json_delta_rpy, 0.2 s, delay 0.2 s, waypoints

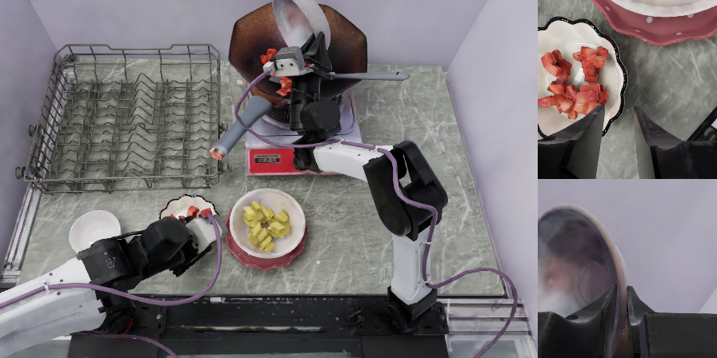R 498 -104 340, 85 -3 53, -33 -81 48, 9. L 137 150 79, 53 -48 -70, -79 -57 -20, 29. Camera -179 23 956, 48 -4 -87, -1 -100 4

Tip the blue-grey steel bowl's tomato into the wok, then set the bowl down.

{"right": {"position": {"x": -2.3, "y": -1.1, "z": 11.5}, "rotation": {"roll": 0.5, "pitch": -0.4, "yaw": 0.3}, "grip": 0.00}, "left": {"position": {"x": 0.3, "y": -0.7, "z": 0.3}, "rotation": {"roll": -0.4, "pitch": 0.1, "yaw": -0.3}}}
